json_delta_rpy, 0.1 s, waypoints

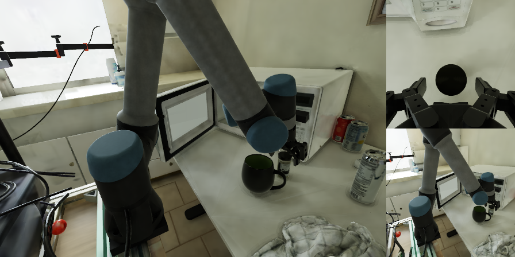R 510 -28 85, 30 8 -95, 26 -97 0, 76. Camera 28 -392 469, 35 84 -42, 90 -42 -9

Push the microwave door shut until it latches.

{"arm": {"position": {"x": -6.0, "y": -2.0, "z": 19.6}, "rotation": {"roll": 0.1, "pitch": 0.1, "yaw": 0.3}, "grip": 0.90}}
